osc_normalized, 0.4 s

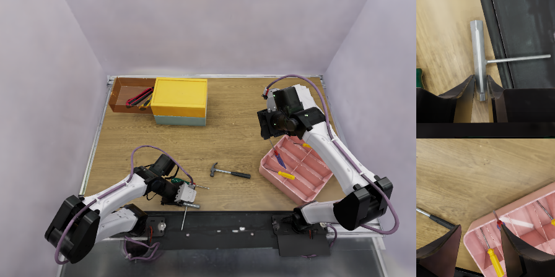R 303 -191 199, 55 17 -82, 33 -95 2, 52. L 87 141 23, -22 -64 -73, -96 27 5, 15. Camera -165 43 961, 50 -1 -87, -1 -100 0

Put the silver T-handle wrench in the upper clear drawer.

[-0.135, 0.320, -0.089, -0.032, 0.047, 0.236, -0.20, 0.135, 0.033, 0.308, -0.055, -0.058, 0.200, 1.00]
